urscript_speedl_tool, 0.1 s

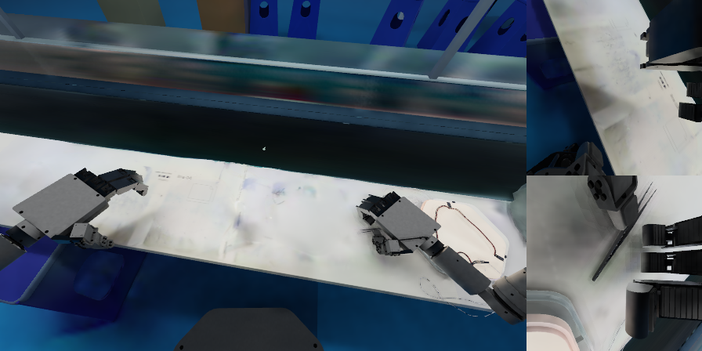R 336 610 234, -4 99 16, 10 16 -98, 16, tips -60 -77 127, -61 -97 122, -37 -114 121, -5 -90 65. L -361 495 212, -3 100 -3, 7 4 100, 124, tips -62 49 146, -91 185 128, -72 217 121, -11 105 32. Camera 623, 1 83 56, 100 -1 0

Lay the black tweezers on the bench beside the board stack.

speedl(in_tool([0.007, -0.022, -0.090, -0.12, 0.06, 0.00]), a=5) # right
rq_move(185) # right
set_thumb([0.002, 0.028, 0.024]) # right
set_index([-0.018, -0.041, 0.033]) # right
set_middle([-0.019, -0.044, 0.032]) # right
set_ring([0.000, 0.000, 0.000]) # right
speedl(in_tool([0.000, 0.000, 0.000, 0.00, 0.00, 0.00]), a=5) # left
rq_move(9) # left
set_thumb([0.000, 0.000, 0.000]) # left
set_index([0.000, 0.000, 0.000]) # left
set_middle([0.000, 0.000, 0.000]) # left
set_ring([0.000, 0.000, 0.000]) # left
